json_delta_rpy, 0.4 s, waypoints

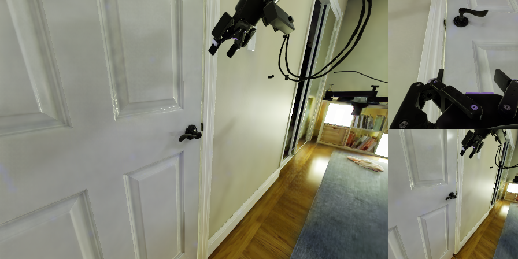R 710 70 419, 67 -3 -74, 5 100 0, 84. Camera 401 533 352, 64 -71 -31, -74 -67 1

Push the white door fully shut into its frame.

{"done": true}
